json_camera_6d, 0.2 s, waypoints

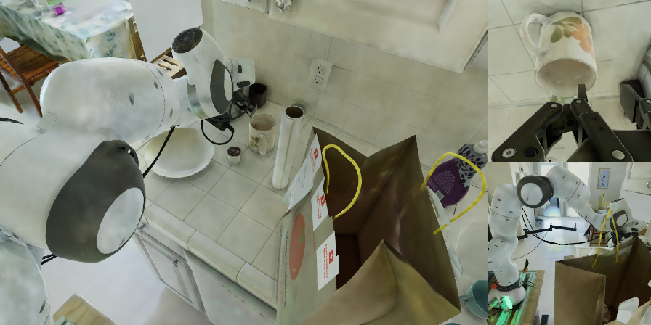R 6 -157 927, 36 25 90, -73 -53 44, 40. Camera 756, 1 -64 -76
{"arm": {"position": [0.006, -0.157, 0.927], "rotation": [-0.586, 0.810, 0.006, -0.727, -0.529, 0.437], "gripper": 0.040}}

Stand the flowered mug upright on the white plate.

{"arm": {"position": [0.026, -0.143, 0.973], "rotation": [-0.586, 0.811, 0.007, -0.727, -0.529, 0.439], "gripper": 0.034}}
